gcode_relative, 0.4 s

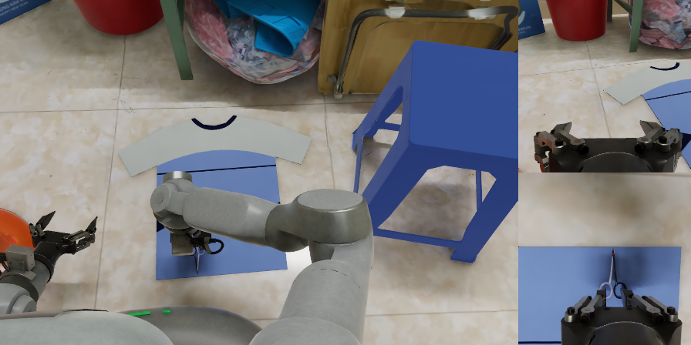R 382 -46 15, 0 0 -100, -5 100 0, 21. L 435 214 138, 82 -13 -56, -17 -99 -2, 97. Camera 24 -187 1167, 44 -2 -90, -4 -100 0

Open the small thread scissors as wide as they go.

T1 G91 G1 X-0.8 Y0.1 Z2.2 A0.0 B0.1 C-0.4 S25.8
